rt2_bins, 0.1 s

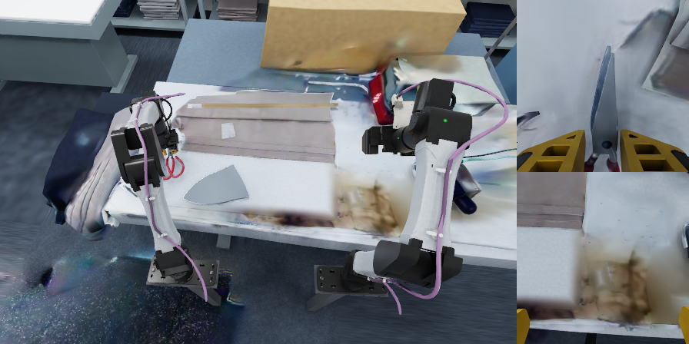R 282 -298 316, 47 -1 -88, 1 -100 2, 93. L 415 371 44, 2 1 -100, 28 -96 0, 19. Camera -164 12 926, 50 3 -87, 5 -100 0

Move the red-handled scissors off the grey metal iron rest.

0 128 128 128 128 128 128 0 128 128 126 128 128 128 220
